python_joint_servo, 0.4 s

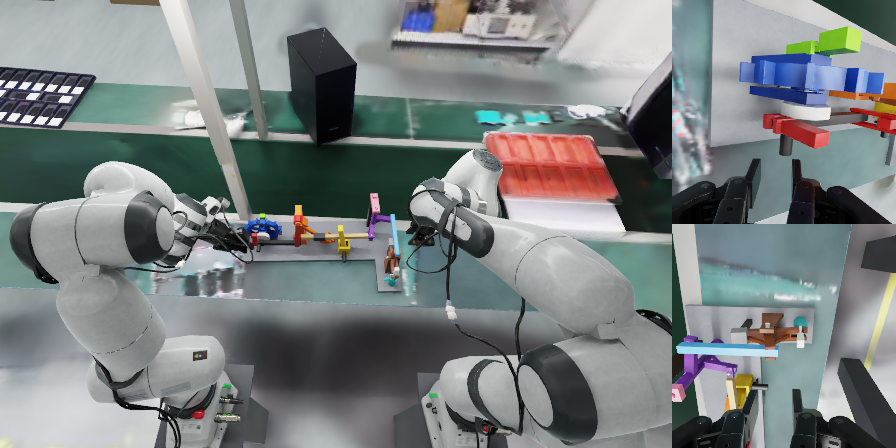R joints 4 -22 9 -149 23 130 82, 400 -211 281, 2 25 -97, -100 -8 -4, 32. L joints 12 11 -4 -144 -57 136 50, 432 294 105, 4 -60 -80, 11 -79 60, 29. Camera -132 6 1185, 53 0 -85, 4 -100 2
right.servo_j([0.062, -0.379, 0.153, -2.601, 0.407, 2.260, 1.431])
right.gripper.move(0.032)
left.servo_j([0.204, 0.198, -0.072, -2.521, -1.001, 2.373, 0.874])
left.gripper.move(0.029)

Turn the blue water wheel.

left.servo_j([0.431, 0.425, -0.009, -2.355, -1.219, 2.075, 1.231])
left.gripper.move(0.000)
